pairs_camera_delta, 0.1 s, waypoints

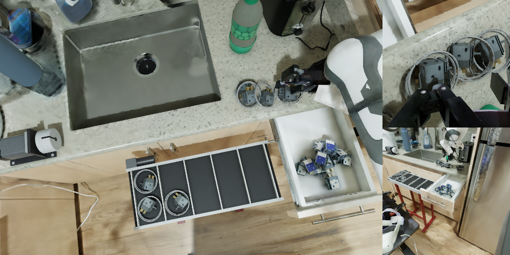R 281 -118 800, -45 16 88, -88 -24 -41, 56. Camera 850, -6 -26 -97

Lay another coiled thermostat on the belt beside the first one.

position x=+8 y=+1 z=+4 rotation rx=-1.2 ry=+9.3 rz=-2.5 grip=-1
